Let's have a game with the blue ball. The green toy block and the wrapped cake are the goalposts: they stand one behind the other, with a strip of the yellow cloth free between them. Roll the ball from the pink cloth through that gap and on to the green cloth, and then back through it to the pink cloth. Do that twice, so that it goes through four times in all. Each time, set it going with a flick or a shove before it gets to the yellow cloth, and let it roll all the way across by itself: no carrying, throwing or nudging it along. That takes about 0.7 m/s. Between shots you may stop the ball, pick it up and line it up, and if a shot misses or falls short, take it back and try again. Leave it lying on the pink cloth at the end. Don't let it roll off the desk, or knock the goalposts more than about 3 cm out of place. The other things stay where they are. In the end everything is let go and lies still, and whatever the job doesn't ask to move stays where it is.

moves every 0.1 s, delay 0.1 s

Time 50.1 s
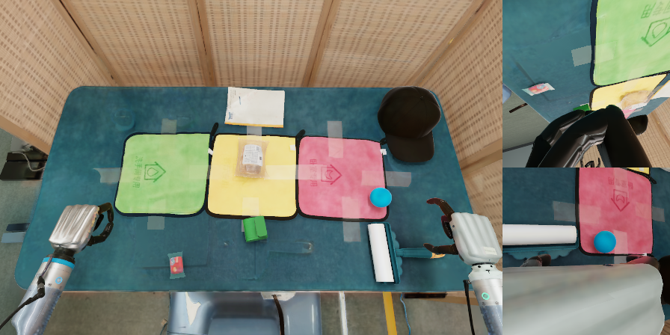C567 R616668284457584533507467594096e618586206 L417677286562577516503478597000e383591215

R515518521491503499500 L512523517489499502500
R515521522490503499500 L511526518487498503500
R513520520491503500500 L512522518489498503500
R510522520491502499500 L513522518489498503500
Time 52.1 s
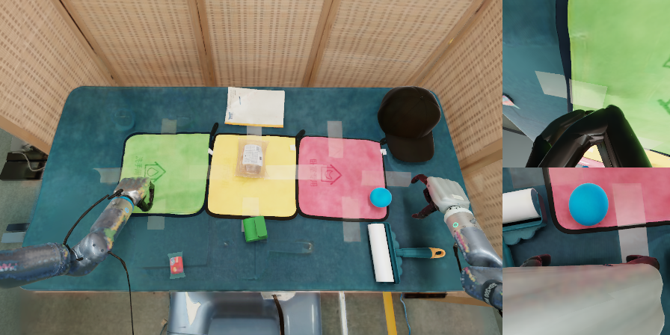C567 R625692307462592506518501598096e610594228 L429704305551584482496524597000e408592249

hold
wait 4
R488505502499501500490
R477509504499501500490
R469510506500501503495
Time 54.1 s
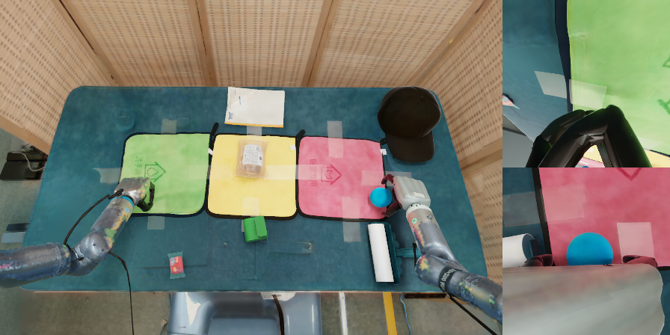C567 R606700310462592505518502598089e605598235 L429704305551584481496524597000e408592249

R497501501
R498501500500500500460
R499500500500500500460
R500500500500500500473
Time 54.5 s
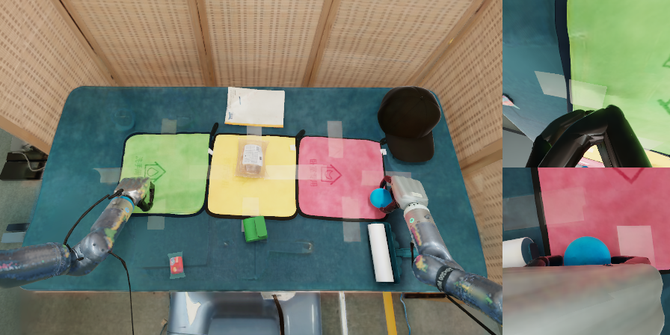C567 R605701310462592505518502598058e604598235 L429704305551584481496524597000e408592249

R500500500500500500481
R500500500500500500482
R500500500500500500483
R500500500500500500483
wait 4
R499497500
R497494500
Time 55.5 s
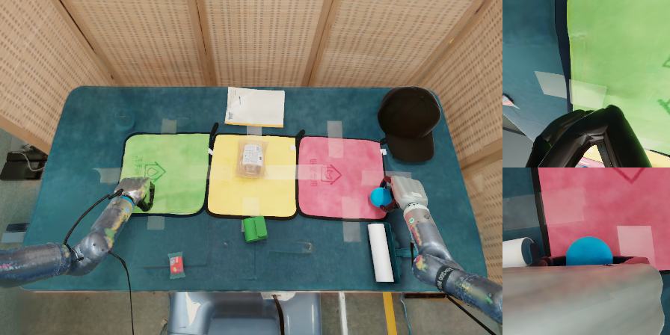C567 R605701310462592505518502598054e604598235 L429704305551584481496524597000e408592249

R484490502500498500490
R472489503501496500490
R472490503501496500490
R473494503500496500490
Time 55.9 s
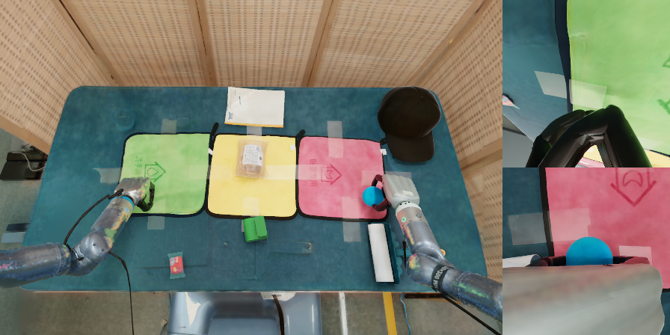C567 R597698310462592503513502599054e603595237 L429704305551584481496524597000e408592249

R469496503500496500490
R465497503501496500490
R478499502
R479501502500497500490
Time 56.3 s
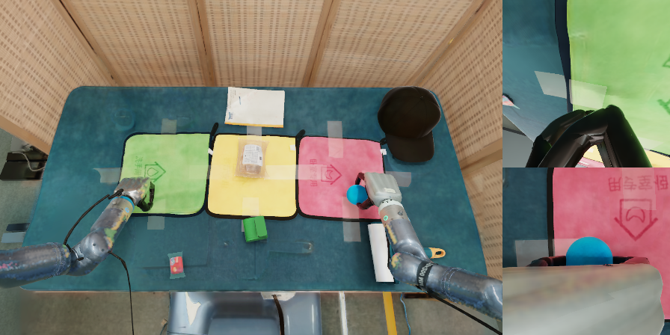C567 R584696311462592501508502600053e600594241 L429704305551584481496524597000e408592249

R474502502500496500490
R468502501500496501490
R477502501
R482502502501498500490
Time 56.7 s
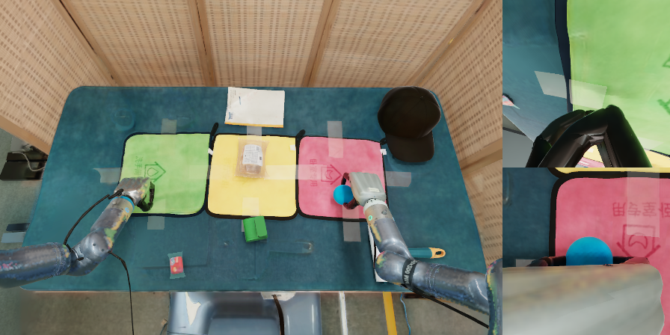C567 R575697311462593499503502600053e596595244 L429704305551584481496524597000e408592249

R484503502
R486503501500498501490
R489502501
R493500502
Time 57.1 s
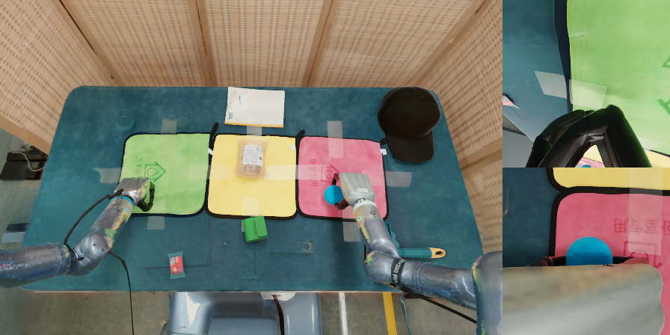C567 R569698311462592498500502600053e594597246 L429704305551584481496524597000e408592249

R494501502500499500490
R495503502
R494504501
R494503500500499500490
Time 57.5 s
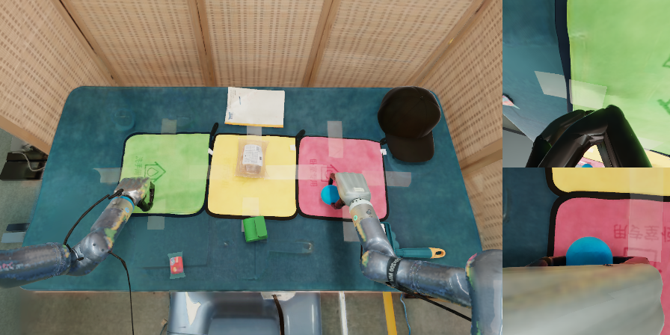C567 R566700311462592498499502600053e593598246 L429704305551584481496524597000e408592249

R497502501
R499502502
hold
hold
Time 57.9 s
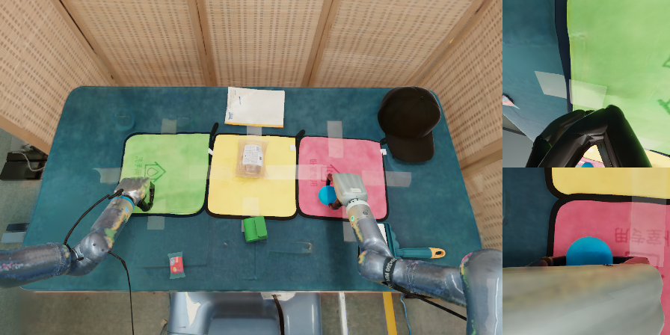C567 R565701311462592497499502600053e592599247 L429704305551584481496524597000e408592249

hold
hold
R500500500501499500533
R500500500501499500533
R501501500500500500519
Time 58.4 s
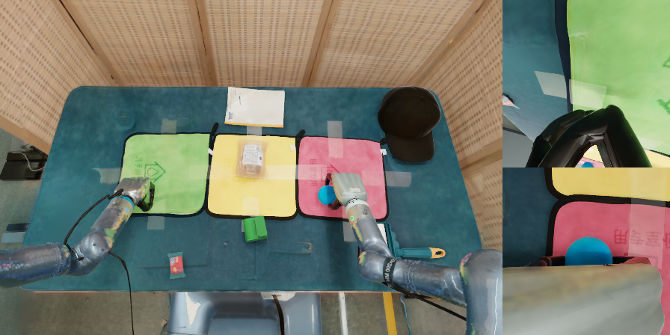C567 R565701312462592498497502600065e592600247 L429704305551584481496524597000e408592249

R501500500500501500506
hold
hold
hold
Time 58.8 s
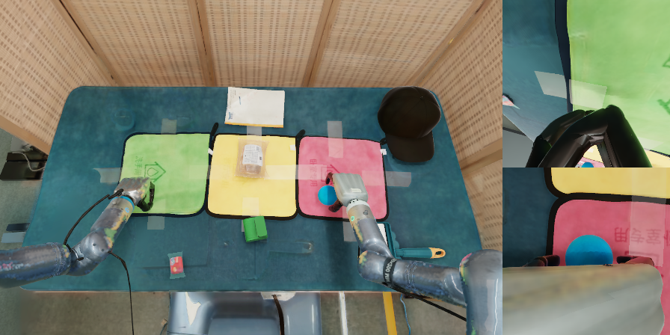C567 R565701312462592498498502600074e592600246 L429704305551584481496524597000e408592249

R514496499
R529493498
R526495498
R523500495495502498500
R524502492491504498500
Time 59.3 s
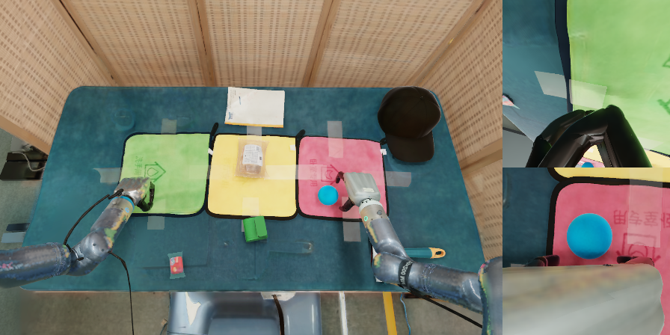C567 R573699311462592497499503600074e596597244 L429704305551584481496524597000e408592249

R519500496495503499500
R514502495495503499460
R515506491493504498460
R516505492493504498460
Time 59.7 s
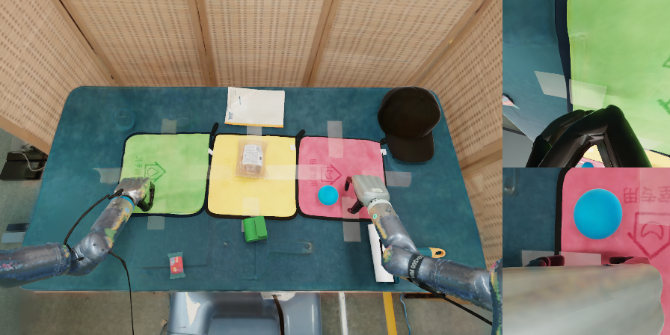C567 R580700308463592490503512599048e596593244 L429704305551584481496524597000e408592249

R509502496496502499464
R507503496497502499479
R507504495496502499500
R507505494496502499500
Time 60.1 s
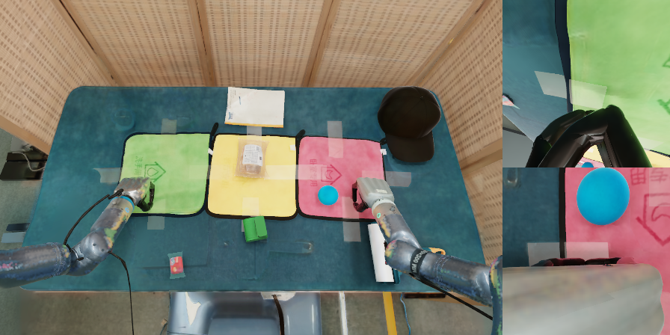C567 R584702306464592485507518598000e595591245 L429704305551584481496524597000e408592249

R506504496497502499500
R506504496497502499500
R505504495497501500500
R504504495497501500500
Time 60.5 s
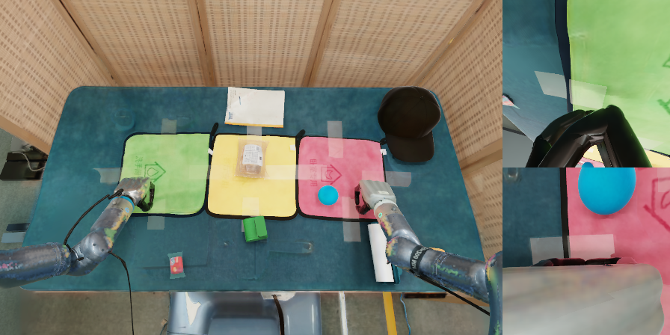C567 R586703304465592482509523597000e594590246 L429704305551584481496524597000e408592249

R504502497
R503501499
hold
hold
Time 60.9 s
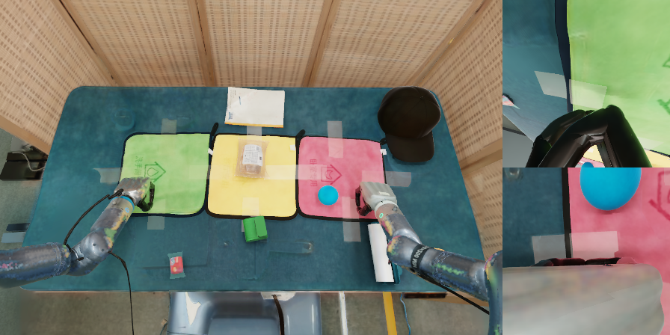C567 R586704303465592481510524596000e594591246 L429704305551584481496524597000e408592249

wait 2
R470502502500497504500e494503505
R412502505500491514500e484510511
R394500504500488517500e482512512
R441499501500493509500e490507506
R488499500
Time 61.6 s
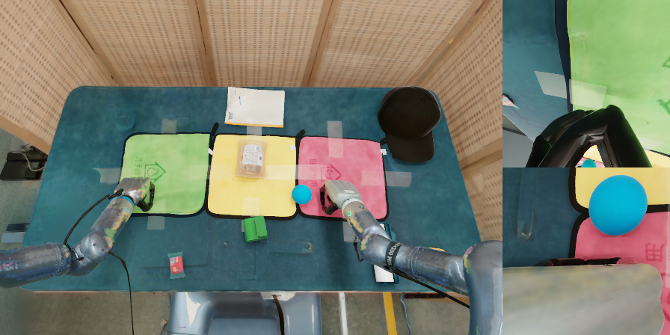C567 R558705304454585476496525597000e589593249 L429704305551584481496524597000e408592249

hold
hold
hold
hold
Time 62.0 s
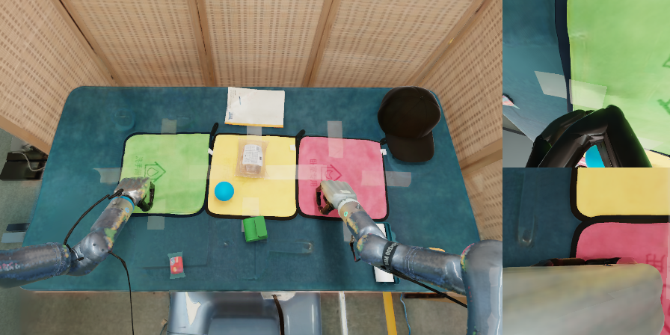C567 R557705304453585475495525597000e589593249 L429704305551584481496524597000e408592249

R526500504500502497500e506497496
R575499506500505490500e518492488
R590497503500507487500e521491486
R551498499499504493500e511494492
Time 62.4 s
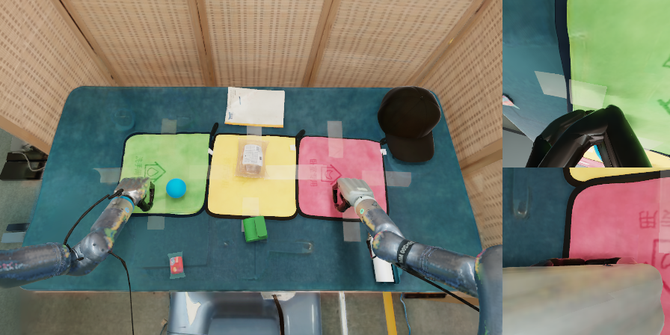C567 R575704306459589478502525597000e592592247 L429704305551584481496524597000e408592249

R508501497
R498501498
hold
hold
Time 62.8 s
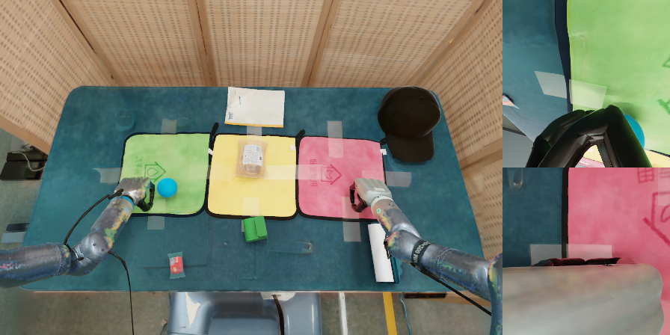C567 R582704306462590478505526597000e595591245 L429704305551584481496524597000e408592249

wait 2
L488501507500501501500e496501497
L463501516500503503500e488503492
L453501516500503505500e486503490
L471500507500501504500e492501494
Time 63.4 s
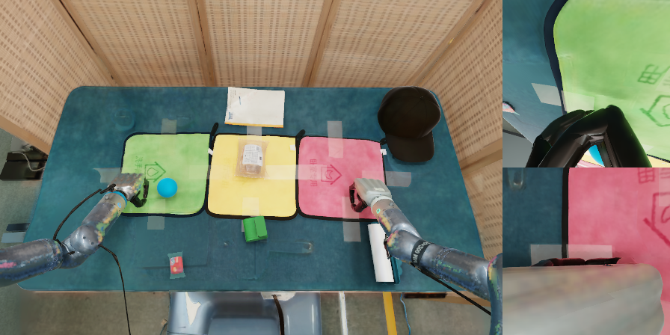C567 R582704306462590478505526597000e595591246 L420704309548585480498524597000e406593248

L496500500
hold
hold
hold
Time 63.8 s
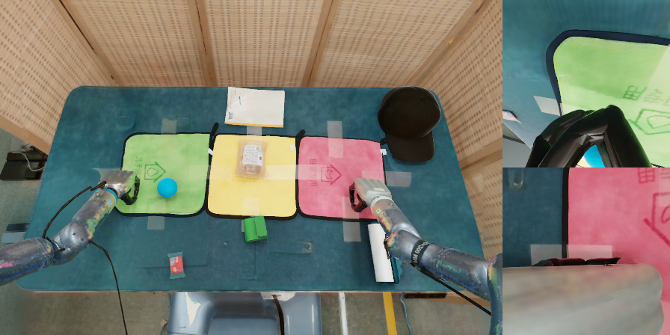C567 R582704306462590478505526597000e595591246 L416704310546586479499524597000e405593247

hold
L531501501500505496500e505503504
L589501500499512489500e519507513
L607500495498515487500e525508516
L560499495499508492500e515504509
L509500499
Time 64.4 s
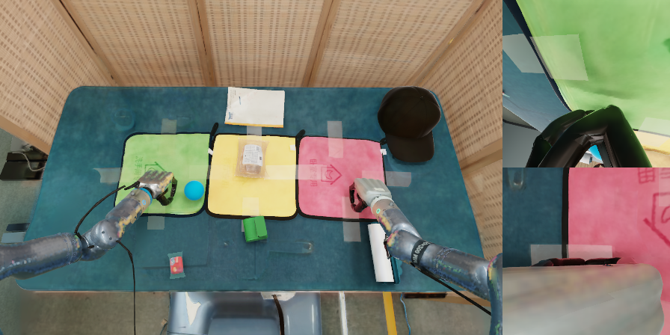C567 R582704306462590478505526597000e595591246 L445704309554579471515525596000e410595251

L497501501
hold
hold
hold
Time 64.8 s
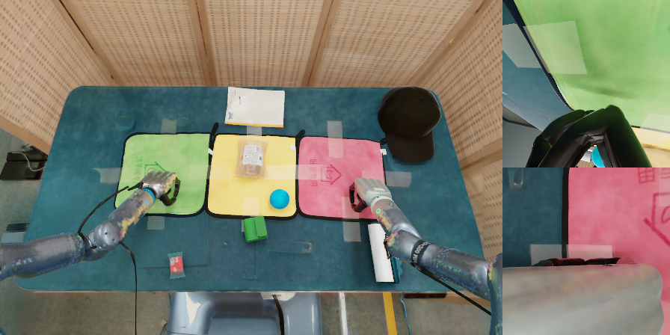C567 R582704306462590478505526597000e595591246 L446704309554579471516524596000e411595251

L482500499500496503500e496496498
L448499493501487507500e488491494
L438498490501484508500e485490491
L463499493500492505500e491495495
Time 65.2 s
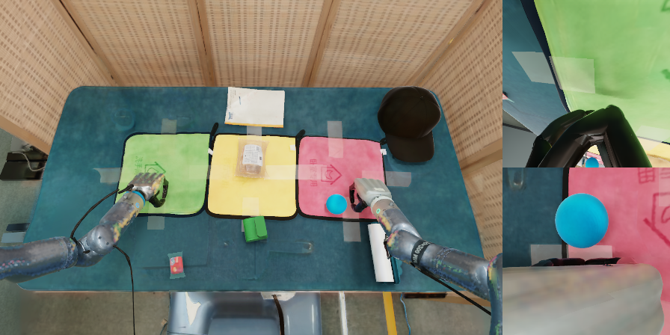C567 R582704306462590478505526597000e595591246 L434704308552583477504524597000e409594250

L493499498
hold
hold
hold
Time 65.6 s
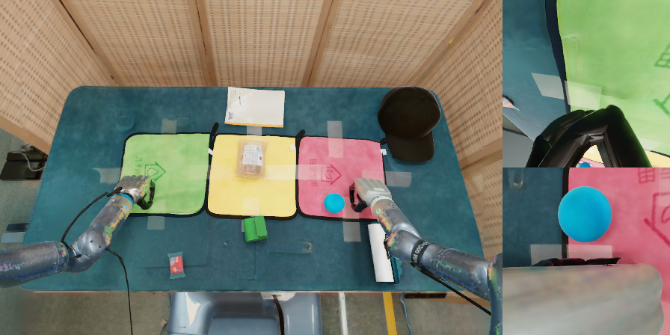C567 R582704306462590478505526597000e595591246 L428704306550584480499524597000e407593249

hold
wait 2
R501486500504499500500
R502473500507498500500
R507467503509499500540
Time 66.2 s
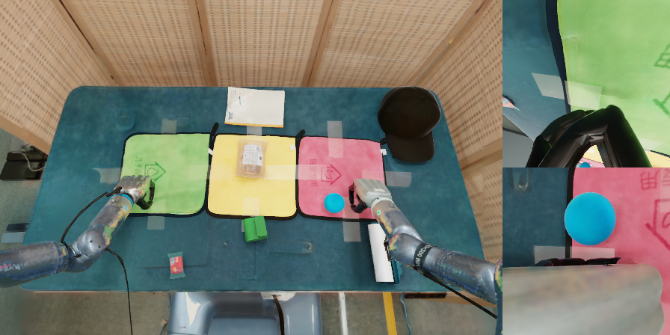C567 R581701305462590480503523597000e597589244 L428704306550584479499524597000e407593249

R508467504510499500540
R514473502509498500540
R520477502509498500540
R517493501507499499540
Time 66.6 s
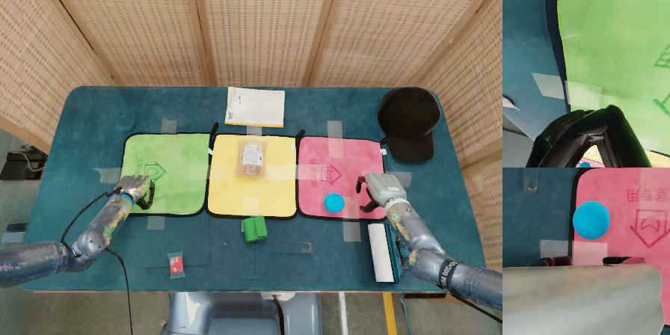C567 R585689306461592490500510599049e603584238 L428704306550584479499524597000e407592249

R509505500504499499534
R502510499502499500520
R503508501503500500509
R503507501503500500505
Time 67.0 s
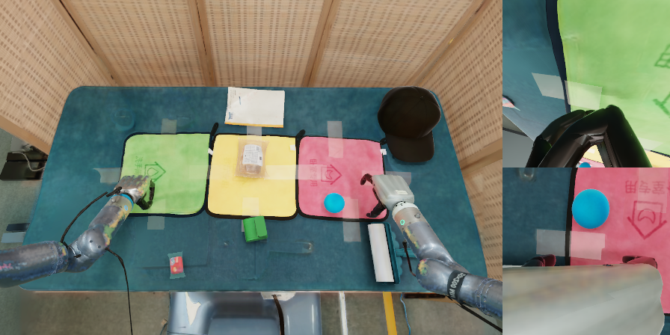C567 R588690306462592495498505600087e606587234 L428704306550584479499524597000e407592249

R503506500
R502506501502500500500
R502504501
R501502500
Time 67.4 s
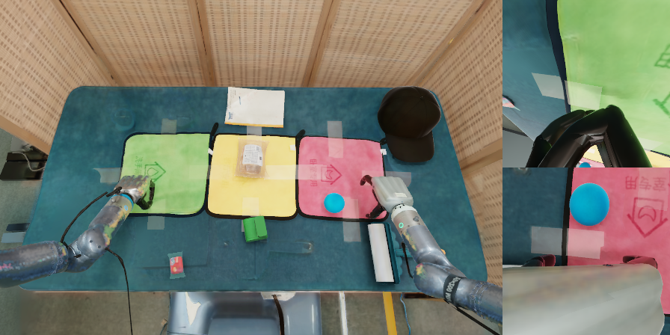C567 R589693306462593497498502600087e607591233 L428704306550584479499524597000e407592249

hold
R501500502
R501500502
R501499501
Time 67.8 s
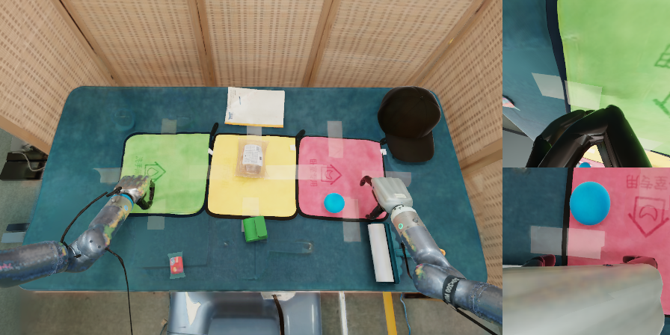C567 R589693306462593497498502600087e607592233 L428704306550584479499524597000e407592249

hold
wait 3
R489504500500500500494
R477509500500500501494
R469512499
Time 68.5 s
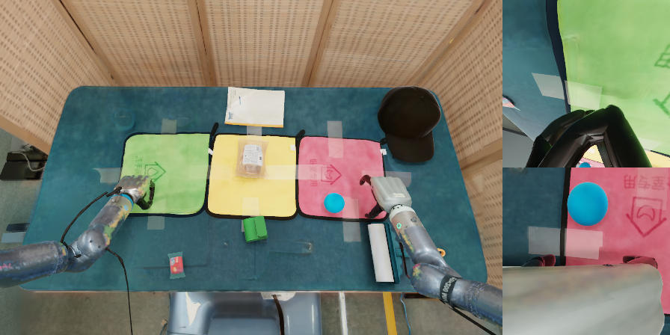C567 R587694306463593498498501600087e606593233 L428704306550584479499524597000e407592249

R473511499
R482507500
R485506499
R487506499
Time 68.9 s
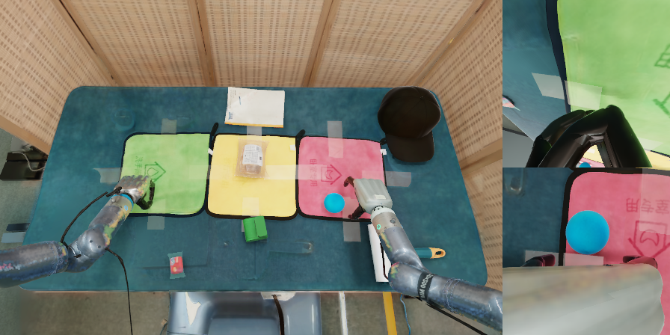C567 R578697306462592498498501600087e603597237 L428704306550584479499524597000e407592249

R486506498
R489505499
R492503499
R493503499
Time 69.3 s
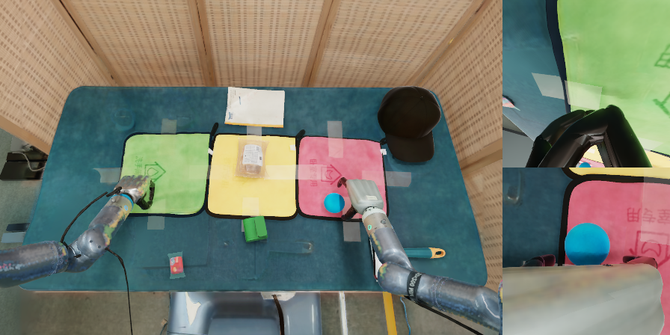C567 R573699306461592498498501600087e601599239 L428704306550584479499524597000e407592249

R494504499
R492504499
R494503499
R496502499
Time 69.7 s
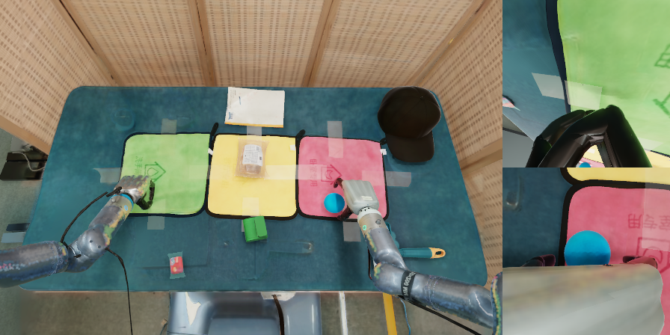C567 R571700306461592498498501600087e600600240 L428704306550584479499524597000e407592249

R496502499
R497502499500499500460
R498502499500499500460
R500502498500500500473
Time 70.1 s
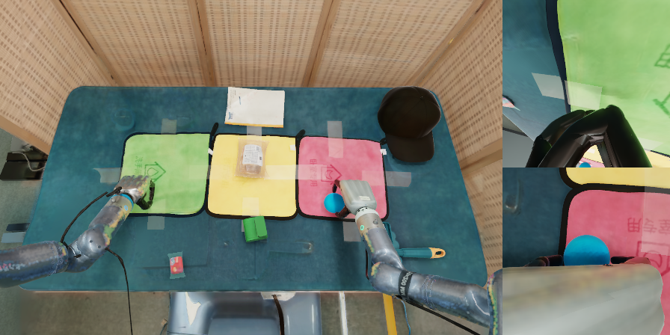C567 R570700306461592498498501600058e599601240 L428704306550584479499524597000e407592249

R500502498500500500482
R500501499500500500483
R500501499500500500483
R500501499500500500483
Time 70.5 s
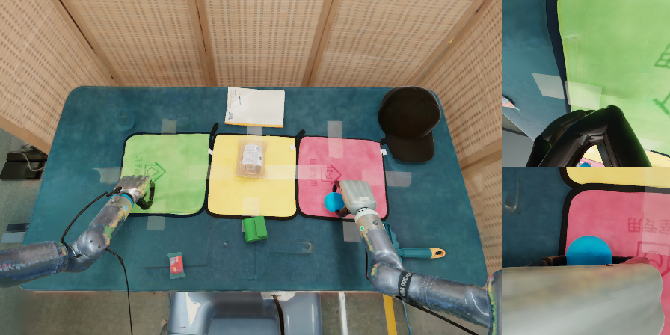C567 R570700306461592499498501600053e599601240 L428704306550584479499524597000e407592249

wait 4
R498492502
R496485505499500499490
R494489511
R491497513
R491503510
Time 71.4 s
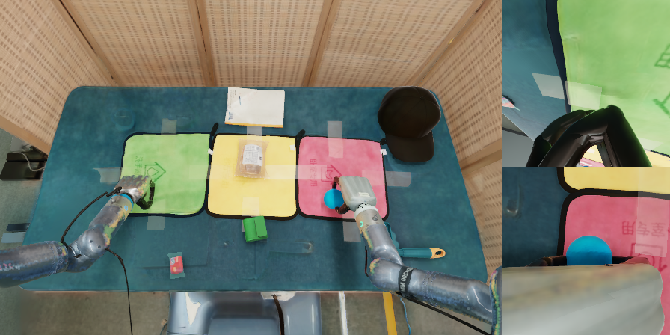C567 R568697308462593498498501600053e598598242 L428704306550584479499524597000e407592249

R491502508
R495500505
R496502504
R497505503
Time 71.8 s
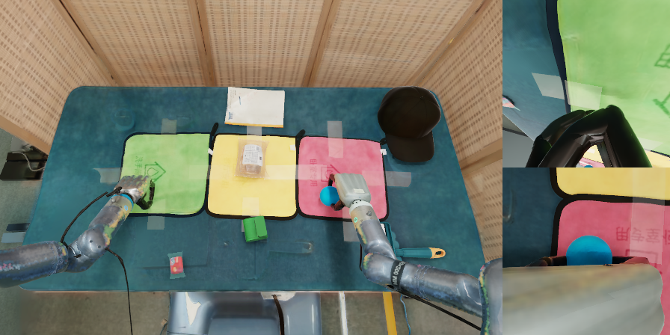C567 R566698311462593498498501600053e596599243 L428704306550584479499524597000e407592249

R496506503
R497504502
R497503502
R497503501
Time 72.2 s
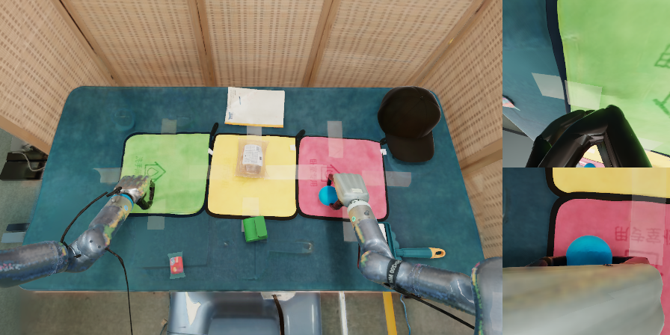C567 R566700311462593498498501600053e595601244 L428704306550584479499524597000e407592249

R498502500
R498501500
R498501499
R498501499
R498501499
R498501499
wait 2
R499501499499499500534
